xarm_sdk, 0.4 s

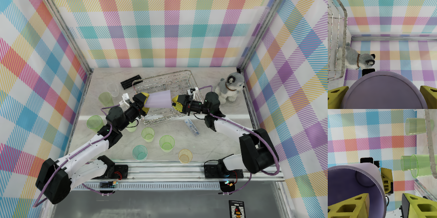R 292 -45 249, 27 96 -4, -5 -3 -100, 31. L 285 85 286, 75 -66 -2, 2 -1 100, 65. Camera -161 -1 960, 50 1 -86, 0 -100 -1
right.set_servo_cartesian([291.8, -45.4, 248.6, -92.5, 2.1, -15.7])
right.set_gripper_position(281)
left.set_servo_cartesian([285.3, 85.4, 285.6, 91.3, 0.4, 48.6])
left.set_gripper_position(593)

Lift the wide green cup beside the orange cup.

right.set_servo_cartesian([230.5, -73.2, 189.1, -120.4, -8.7, -15.6])
right.set_gripper_position(368)
left.set_servo_cartesian([330.3, 81.7, 256.7, 104.8, -14.6, 48.4])
left.set_gripper_position(224)
